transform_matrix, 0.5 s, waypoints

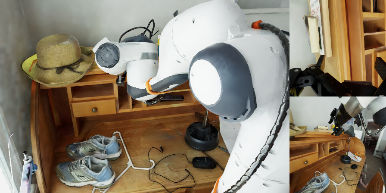R 659 121 448, 81 -25 -52, -50 16 -85, 89. Camera -271 269 908, 82 -20 -54, -24 -97 0
matrix: -0.301 -0.495 0.815 0.659 -0.954 0.161 -0.255 0.121 -0.005 -0.854 -0.521 0.448; gripper: 0.089

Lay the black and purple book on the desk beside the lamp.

matrix: -0.294 -0.447 0.845 0.740 -0.956 0.136 -0.260 0.063 0.001 -0.884 -0.468 0.506
